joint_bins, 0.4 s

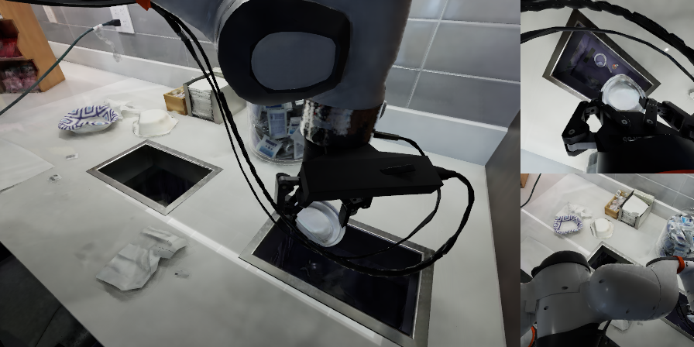R joints -40 39 -3 -84 3 123 -86, 526 -487 59, -1 0 -100, -65 76 0, 79. Camera 245 -575 381, 64 46 -61, 58 -82 -1

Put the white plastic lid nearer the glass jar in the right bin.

128 129 129 130 128 127 129 113
